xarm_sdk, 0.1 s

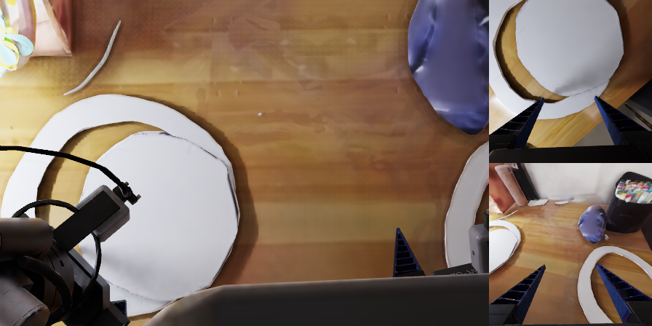R 245 -218 107, 81 13 -57, 17 -99 1, 103. L 225 183 31, 18 -19 -97, -73 -68 0, 103. Camera 135 8 876, 24 -1 -97, -6 -100 0
right.set_servo_cartesian([245.4, -218.0, 106.9, 178.6, -55.1, 10.7])
right.set_gripper_position(850)
left.set_servo_cartesian([225.3, 182.6, 31.3, 179.8, -15.1, -47.2])
left.set_gripper_position(850)

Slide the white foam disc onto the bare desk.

left.set_servo_cartesian([224.4, 181.8, 24.5, 179.8, -15.2, -47.1])
